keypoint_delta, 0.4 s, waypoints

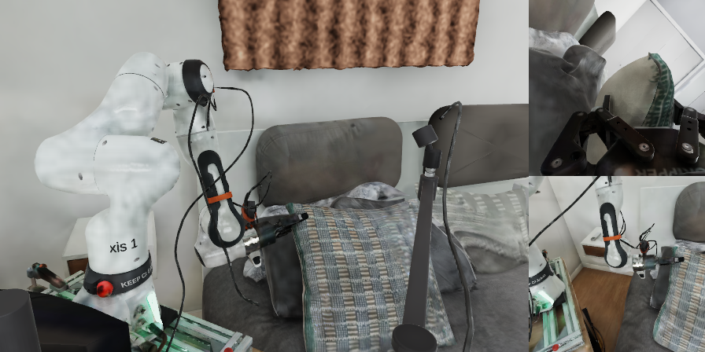R 123 526 1089, 89 -14 43, 21 -71 -68, 77. Camera 830, 0 33 94, 100 0 0

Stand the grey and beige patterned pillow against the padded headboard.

R531420400519437454501532481
